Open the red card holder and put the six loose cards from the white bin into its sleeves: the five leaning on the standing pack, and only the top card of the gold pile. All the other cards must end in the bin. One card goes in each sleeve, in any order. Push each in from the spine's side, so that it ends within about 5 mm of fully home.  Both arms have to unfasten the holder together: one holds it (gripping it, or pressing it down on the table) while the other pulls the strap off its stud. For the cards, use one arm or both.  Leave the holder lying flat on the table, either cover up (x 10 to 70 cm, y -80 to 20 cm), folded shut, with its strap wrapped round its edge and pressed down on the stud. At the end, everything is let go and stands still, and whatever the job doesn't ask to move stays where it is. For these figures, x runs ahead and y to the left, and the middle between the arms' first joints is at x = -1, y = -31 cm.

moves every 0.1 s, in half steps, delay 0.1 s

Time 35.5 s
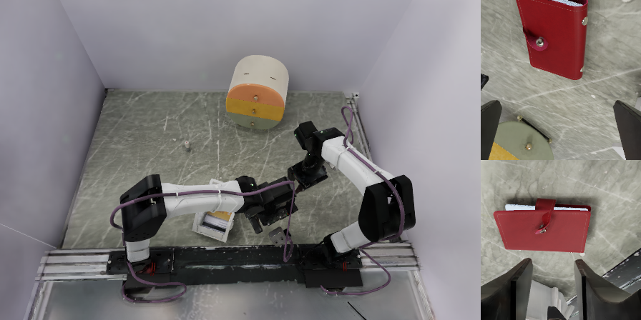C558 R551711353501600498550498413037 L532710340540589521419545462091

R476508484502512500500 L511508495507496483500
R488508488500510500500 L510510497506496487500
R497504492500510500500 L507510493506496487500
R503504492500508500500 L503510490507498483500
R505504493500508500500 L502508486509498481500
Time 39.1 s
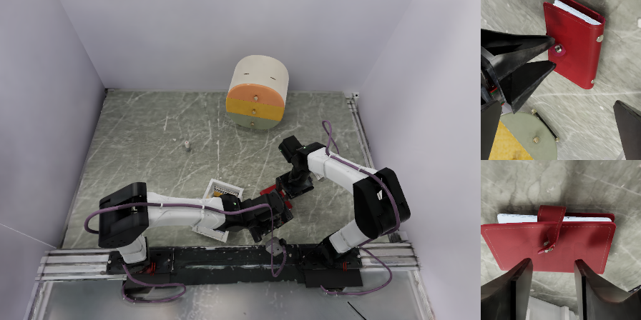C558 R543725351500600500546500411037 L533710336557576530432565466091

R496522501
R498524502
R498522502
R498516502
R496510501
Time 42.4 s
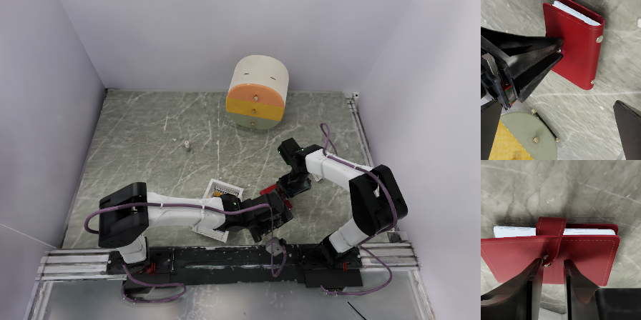C558 R543728352500600500545500411019 L533710336557576530432565466091

R500496502
hold
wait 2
R511478506
R521458509 L500500500
R548460517
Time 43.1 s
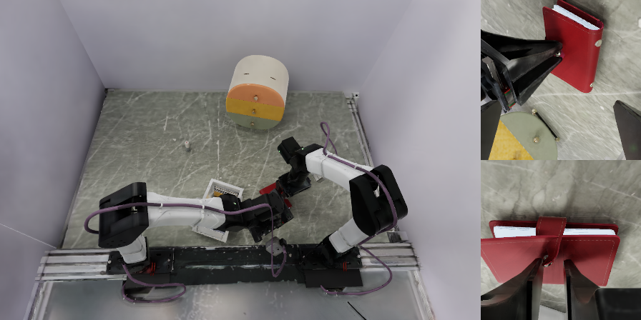C558 R543726353499600501545501411019 L533710336557576530432565466091

R576470519
R583486514
R581494510496492497490 L524508516500500500478
R573494511498488498490 L550514529500500500478
R573494514498488498490 L575522541500500500484
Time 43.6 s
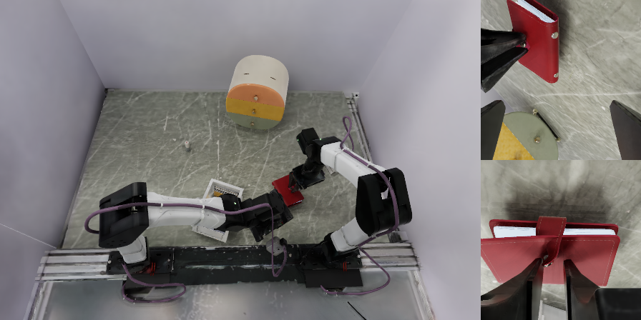C558 R555723358499600501542502409019 L534709337558576530432565466078

R555496510498488498490 L558528535
R555498510496488497490 L553530536500500500476
R559504509494490497490 L559524537500500498476
R575504513494492497490 L579520544501500496483
R559504509494492497490 L564520535
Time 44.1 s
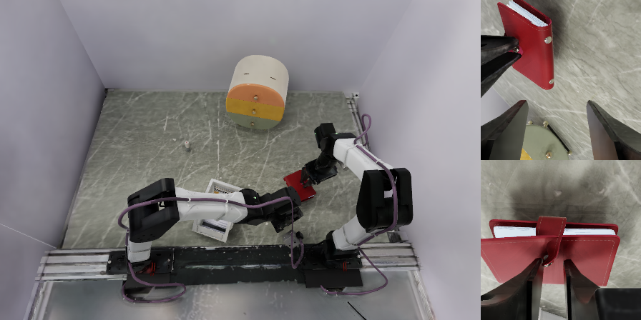C558 R568722364499600503543503410019 L549712344558575532433566466046

R550506505496490497490 L558526535498502500477
R544510502494490497490 L560528535498502500477
R548514505494492499490 L571528541498502500484
R544512504496494499490 L552534534
R526514500498494498490 L536538527495502507476
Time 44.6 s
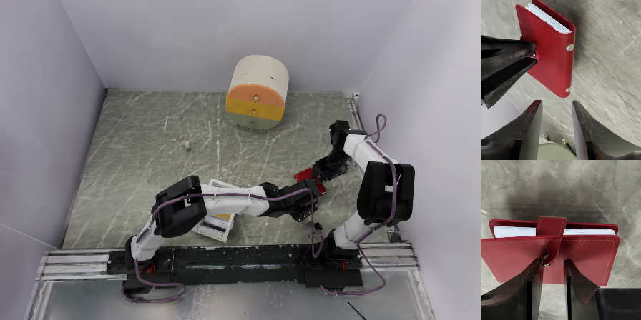C558 R577723366499600501543501410019 L563714352560572534436569466024

R510516497498492498490 L527536522495502507476
R505518497498494498490 L529532520495502505486
R505520495 L524534518495502505500
R505520495 L516536514495504507500
R505520493 L512534514495504507500
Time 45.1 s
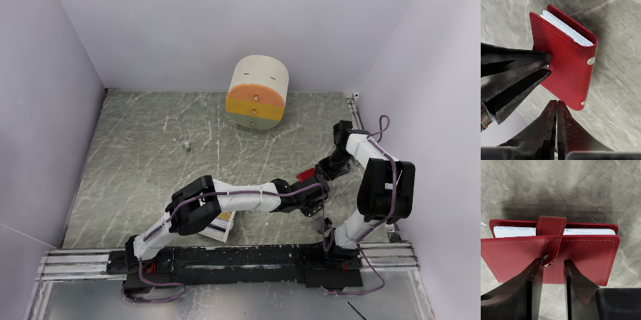C558 R578724367499600501545502411019 L570715355560572534436569466000

R504522488 L508532511497502508500
R504522488 L508530511497502508500
R504524486 L506532511497502508500
R504524484496496499490 L508532511497502506500
R504522484494496499490 L501530508495502507500
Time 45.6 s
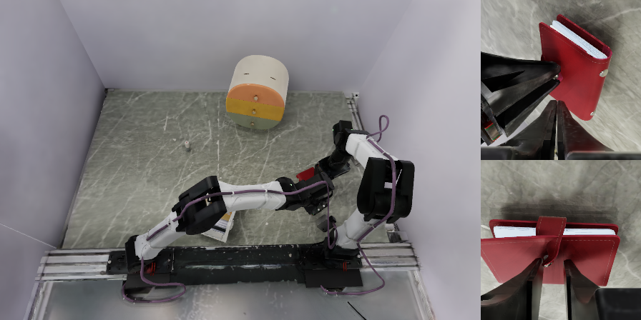C558 R578725368500600502545502411019 L574717357560572533436569466000

R504520484494496499490 L497530508495502507500
R504516486 L493526505495502505500
R504514486 L493526505495502505500
R504514486 L493526503495502505500
R504512488 L493526503495502505500
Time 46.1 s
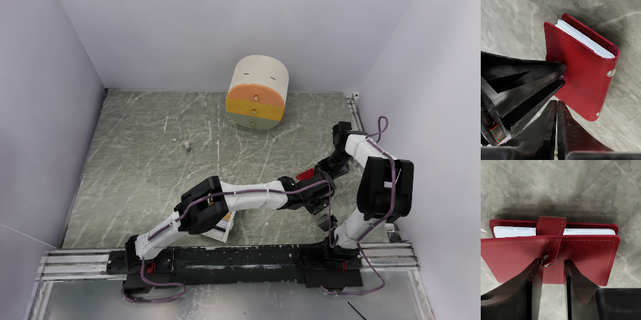C558 R578726367499600502546502411019 L574717357560573533436569466000

R503510490 L493524503497502506500
R503506494 L496520501
R502502498 L498512500
L500504498
hold
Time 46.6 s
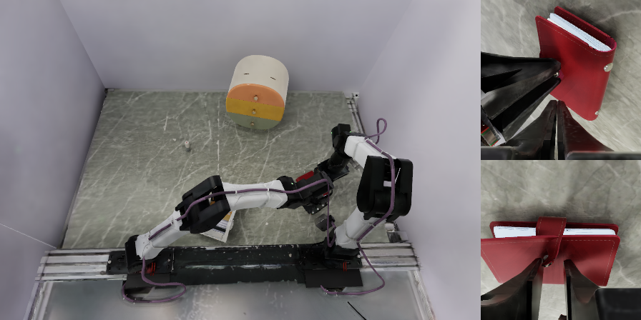C558 R578727366500600500547500412019 L573720358558575531434566466000

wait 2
L504516501
L506530501
L508540503
L508538503
L508530503
L506522503
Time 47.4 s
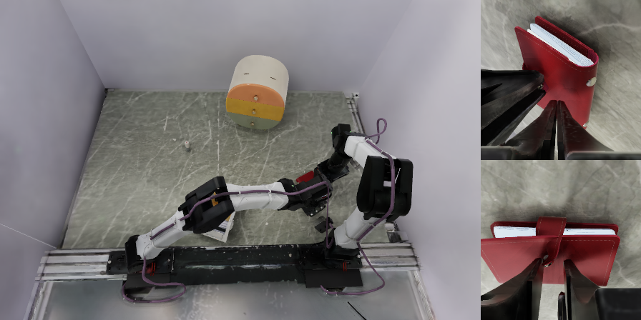C558 R578727365500600500547500412019 L573726358557576531432565465000

L504522503
L502526500
L500530500
L500532500
L500530500
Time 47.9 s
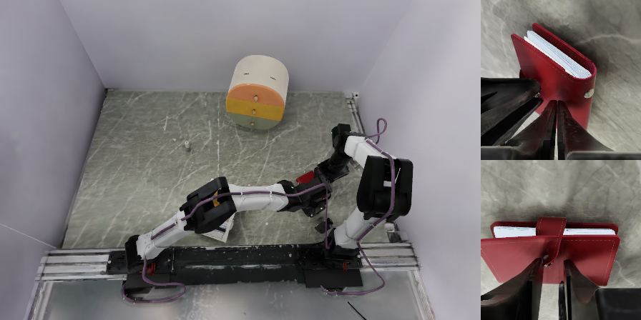C558 R578727365500600500547500412019 L574728358558575531433566466000

L500524500
L498518500
L496518499
L496520499
L494518497
